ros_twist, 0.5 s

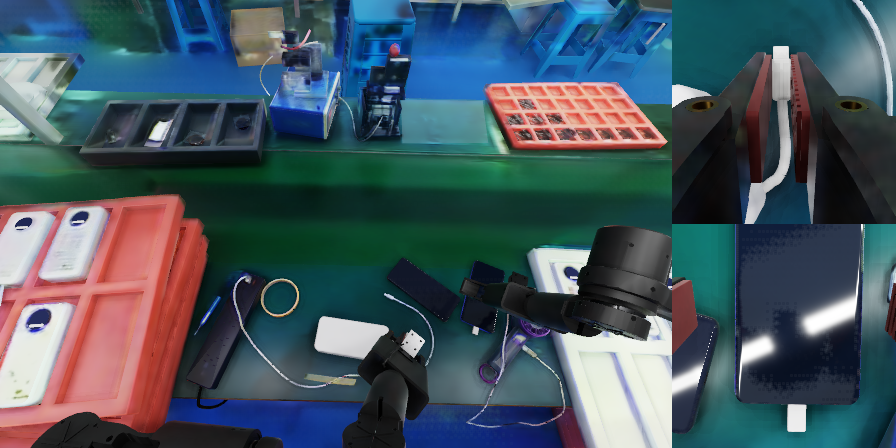R 551 -181 43, 32 -16 -93, -43 -90 1, 84. L 465 9 36, 38 -32 -87, -65 -76 0, 9. Camera 373 161 681, 50 -2 -87, -1 -100 1

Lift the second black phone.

right_twist: {linear: {x: 0.014, y: -0.009, z: -0.004}, angular: {x: 0.01, y: 0.00, z: -0.01}}
right_gripper: {position: 0.085}
left_twist: {linear: {x: 0.000, y: 0.000, z: 0.000}, angular: {x: 0.00, y: 0.00, z: 0.00}}
left_gripper: {position: 0.000}
